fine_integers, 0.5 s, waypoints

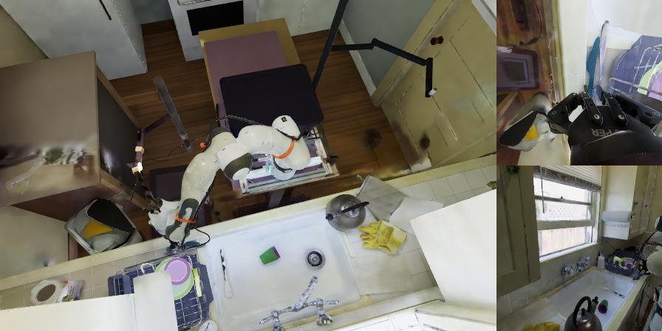R 279 -620 28, 39 1 -92, 92 3 39, 28. Camera 508 -296 1552, -35 7 -93, 20 98 0
27913,-61965,2817,19670,20392,4166,2847

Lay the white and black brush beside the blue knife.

29302,-44473,5892,18975,21622,3791,2842
